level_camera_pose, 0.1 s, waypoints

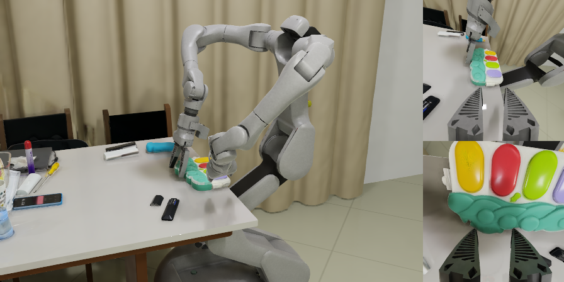R -144 800 1846, -25 96 -12, 44 0 -90, 95. L 32 742 1651, 0 64 77, 96 -22 19, 65. Camera 827, 0 34 94, 100 0 0
R464700711475596488544500410095 L508685663500564577596478519065

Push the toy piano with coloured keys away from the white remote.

R467700711475596488543500410096 L508686663500564577596478518066
